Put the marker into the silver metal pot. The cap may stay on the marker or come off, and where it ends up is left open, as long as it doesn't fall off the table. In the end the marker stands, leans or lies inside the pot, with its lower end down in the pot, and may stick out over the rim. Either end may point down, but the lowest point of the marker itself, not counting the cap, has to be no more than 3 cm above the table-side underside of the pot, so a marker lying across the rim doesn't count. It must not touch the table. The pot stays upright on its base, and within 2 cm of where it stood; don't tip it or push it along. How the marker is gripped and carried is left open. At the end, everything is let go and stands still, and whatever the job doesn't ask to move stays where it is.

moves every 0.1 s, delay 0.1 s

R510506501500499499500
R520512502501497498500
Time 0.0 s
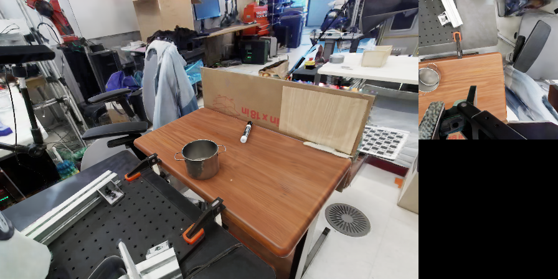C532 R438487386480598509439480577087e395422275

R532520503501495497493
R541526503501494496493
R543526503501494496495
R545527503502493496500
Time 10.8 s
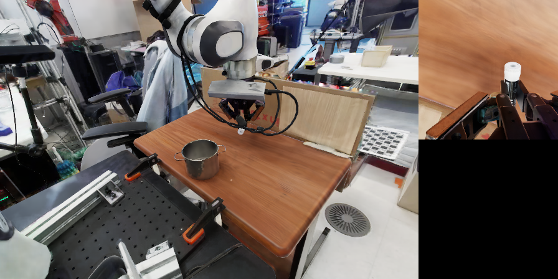C532 R517583393500600508405497532015e450443327

R464448450475502507490
R464455448474502507490
R464460447474502507490
R467465450475502506490
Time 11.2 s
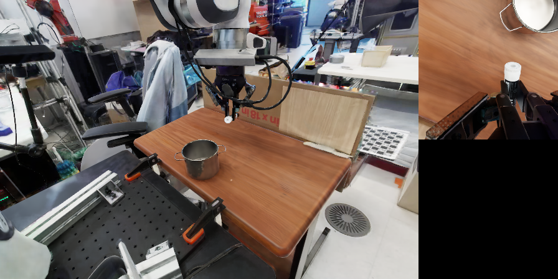C532 R506570381491598485405496532015e442436324

R470468452477502505490
R477473461481502503490
R478475461482502502490
R476475459481502502490
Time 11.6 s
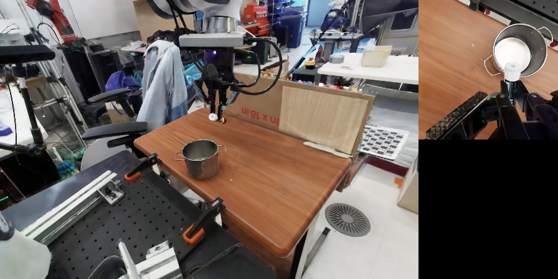C532 R497563370483593466406494533015e438433322

R478477461482502501490
R478479463483502501490
R480481465485502500490
R482483466487502500490
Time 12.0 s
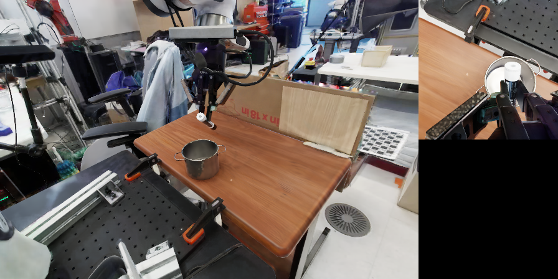C532 R490559362478585453406494534015e437432322

R484484469489501499490
R487485472490501498490
R489486475491501498490
R490487477492501498490
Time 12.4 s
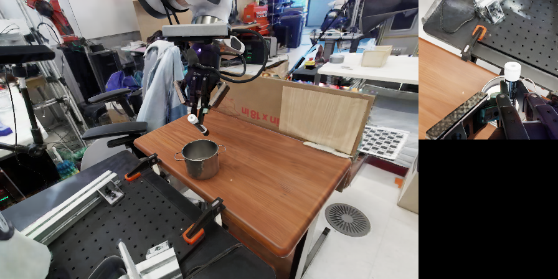C532 R486558357476581446406494534015e436432322

R491488479493501497490
R492488479494501497490
R492487479494501497490
R491487479494501497490
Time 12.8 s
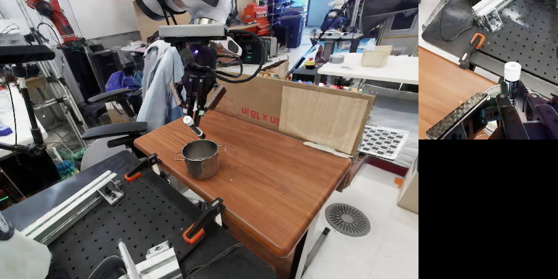C532 R484558354475578443406494534015e436432322

R493487482494501497490
R495488484495501496490
R497488486496501496490
R498488487496501496490
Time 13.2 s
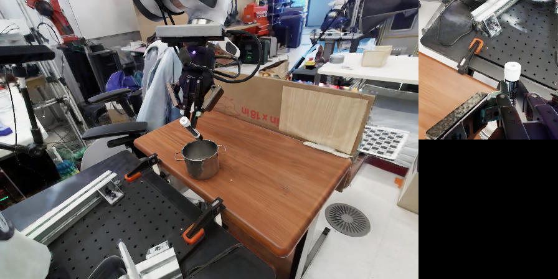C532 R482557352474577442406494534015e435432321

R498488487496501496490
R498489487496501496490
R498490489497501497490
R498493493
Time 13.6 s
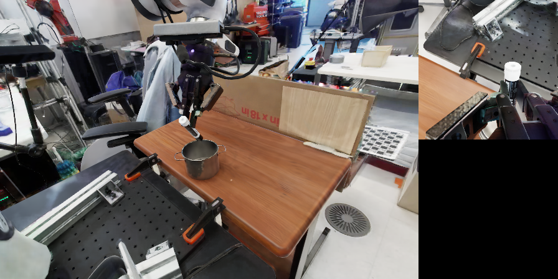C532 R482556350475576440406497534015e435431320

R499496496
hold
hold
R501502501
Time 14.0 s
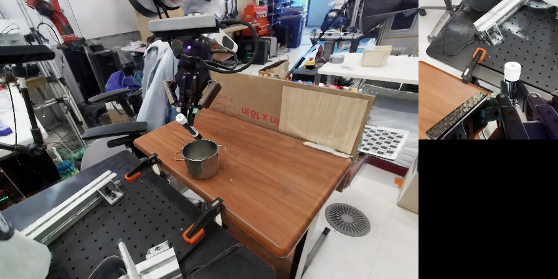C532 R481554349476576439406499535015e433430319

R501502501
R501502502
R501502502
R501502502
R501502502
R501502502
R502502502
R502502502
R502501502
R502500502
R502500502
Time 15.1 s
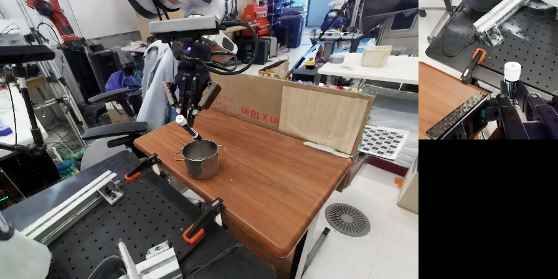C532 R481554349476575439406499535015e433430319

R502500502
hold
hold
hold
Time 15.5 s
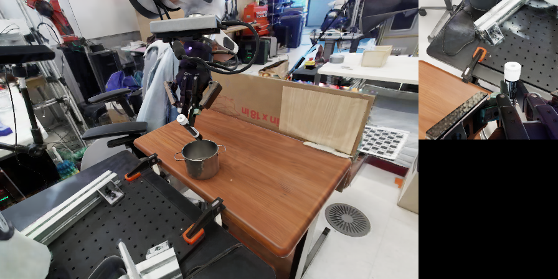C532 R482554349476576439406499535015e434430320

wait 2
R500507501
R500514502
R501526504
R502535506
R501529505
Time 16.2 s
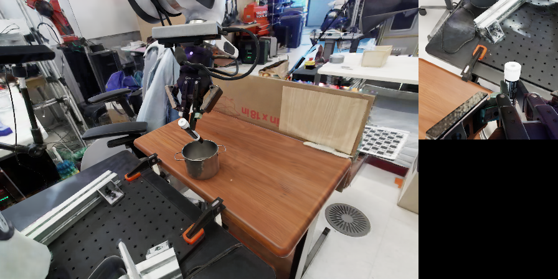C532 R482558349476576439406499535015e435431321

R501528506
R501525507
R501523507
R500519507
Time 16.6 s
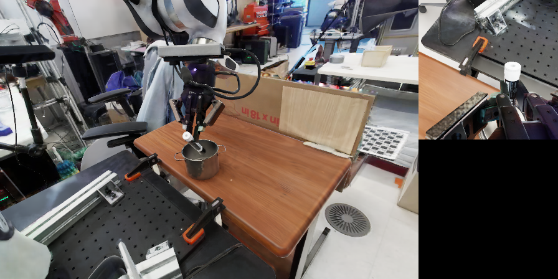C532 R483566350477575438406498533015e438435326

R499517506
R499514506
R498513506
R498512506501503499490
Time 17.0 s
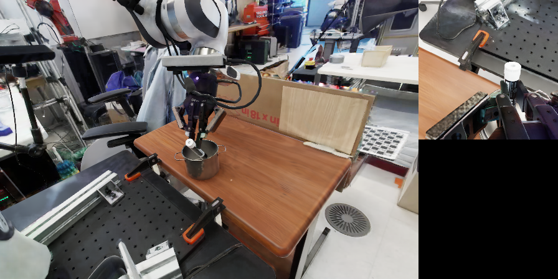C532 R484571351477575438406499533015e439437328

R498511505501503499490
R497510505
R497510505
R497508505
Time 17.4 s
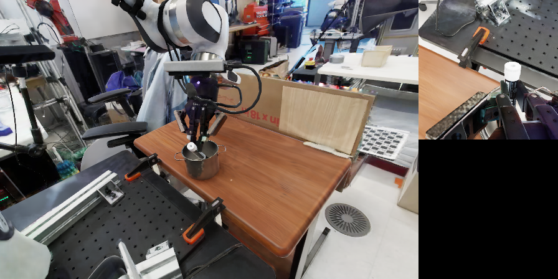C532 R484574351477575438406499533015e440439330

R496506505
R496504505
R496503505
R496502505
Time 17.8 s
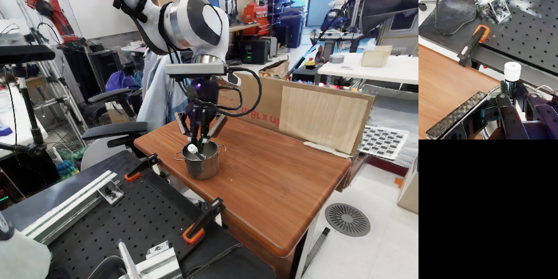C532 R484575351477575438406499533015e441440331

R496502504
R496502503
R497501502
hold
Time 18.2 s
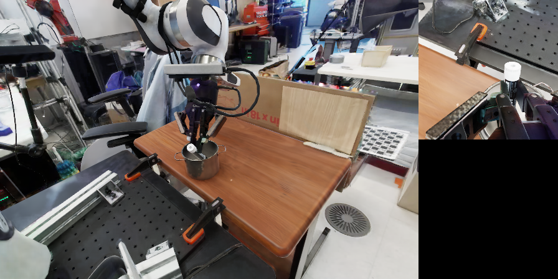C532 R483575352477575438406499535015e441440331

hold
hold
hold
hold
